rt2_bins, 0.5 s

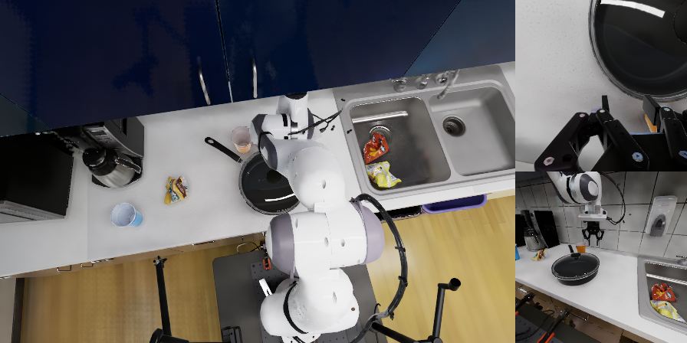R 569 -66 158, -2 2 -100, -32 95 3, 48. Camera 133 115 1221, 30 -6 -95, -18 -98 0

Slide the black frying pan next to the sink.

0 129 176 127 129 128 162 114
